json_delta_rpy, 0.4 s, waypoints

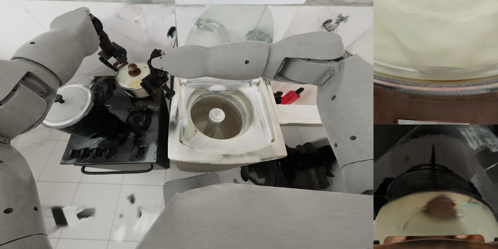R 621 132 81, 34 32 -88, -66 75 2, 74. L 820 307 78, 9 -5 -99, -65 75 -10, 81. Base. Head -12 66. Camera 173 45 555, 41 -8 -91, -18 -98 1

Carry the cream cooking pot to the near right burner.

{"right": {"position": {"x": -143.3, "y": 49.6, "z": 10.4}, "rotation": {"roll": -0.9, "pitch": -1.0, "yaw": -27.5}, "grip": 0.38}, "left": {"position": {"x": -85.0, "y": -61.9, "z": 15.6}, "rotation": {"roll": -1.3, "pitch": -0.7, "yaw": -27.4}, "grip": 0.45}}
